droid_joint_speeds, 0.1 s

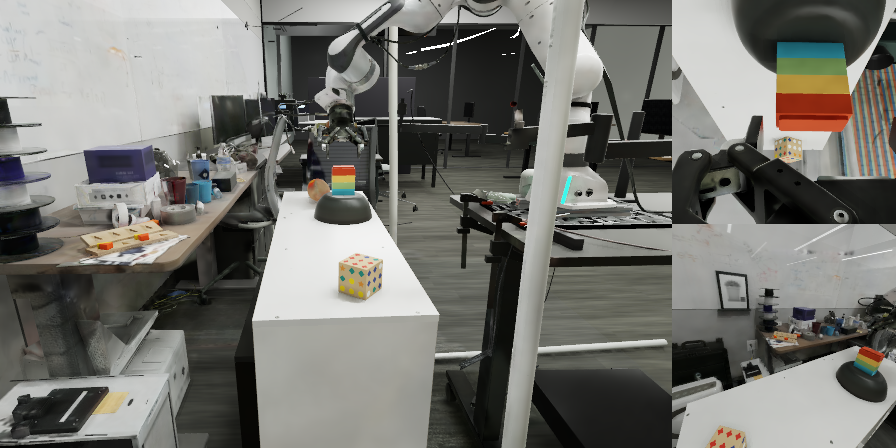R joints -25 32 5 -101 36 110 -133, 596 -74 169, -3 64 -77, -100 -4 0, 88. Camera 641 1076 321, -2 -95 -30, -100 2 1

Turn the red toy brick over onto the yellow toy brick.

[-0.03, 0.04, -0.02, 0.08, -0.02, -0.06, -0.01, 0.00]
